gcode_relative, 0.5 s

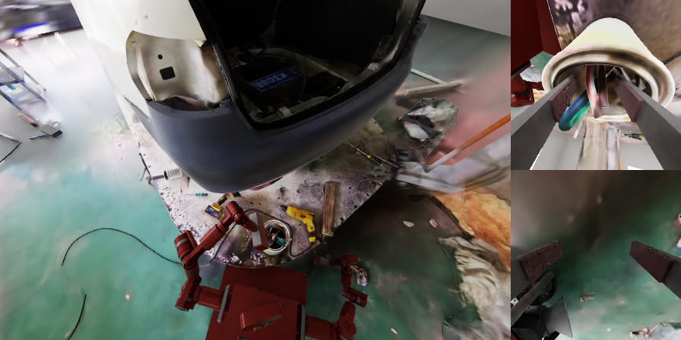R 376 -400 -307, 2 2 -100, 2 -100 -2, 94. L 373 30 147, 3 -44 -90, 92 37 -15, 50. Base. Head 28 24. Camera 177 53 1093, 53 12 -84, 22 -98 -1

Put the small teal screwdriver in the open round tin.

T2 G91 G1 X1.6 Y18.0 Z24.2 A2.5 B-2.1 C0.1 S49.7
